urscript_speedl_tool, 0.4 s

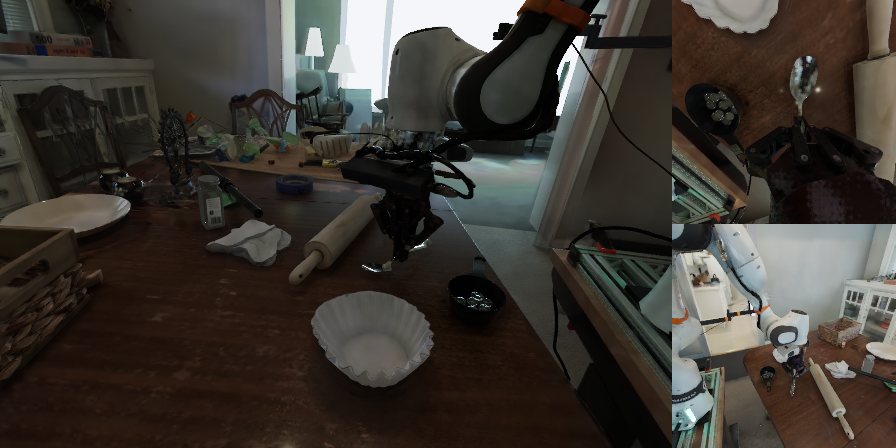R 129 297 533, 3 100 -2, -73 4 68, 10. Camera 334, 2 42 91, 100 -5 0

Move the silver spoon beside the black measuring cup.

speedl(in_tool([-0.097, -0.049, -0.001, 0.00, -0.01, -0.34]), a=5)
rq_move(254)
